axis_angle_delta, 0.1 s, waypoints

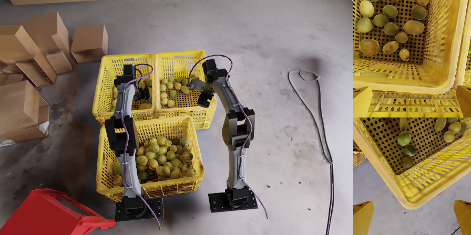R 502 -153 351, 36 3 -93, 85 -43 31, 92. L 518 208 339, 36 0 -93, 11 -99 5, 92. Camera -135 43 1158, 54 -3 -84, -8 -100 -1

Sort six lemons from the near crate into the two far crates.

right position: 0.0 0.1 0.0; rotation: 0.30 -0.90 0.32 0.3; gripper: 9.3
left position: -1.1 -0.1 1.1; rotation: -0.36 0.69 -0.62 0.9; gripper: 9.2
